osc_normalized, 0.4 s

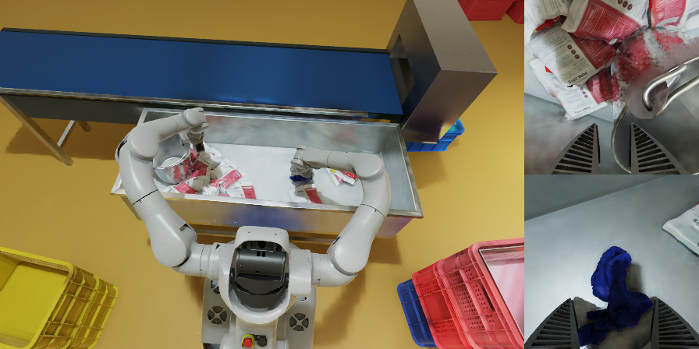R 609 -174 28, 34 -12 -93, -35 -94 0, 100. L 646 410 183, 34 38 -86, -56 82 14, 39. Camera -193 -10 1285, 53 3 -85, 8 -100 1

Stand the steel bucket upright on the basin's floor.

[0.003, -0.001, -0.033, 0.000, 0.000, 0.000, -0.67, 0.014, 0.014, -0.044, 0.000, 0.000, 0.000, 0.34]
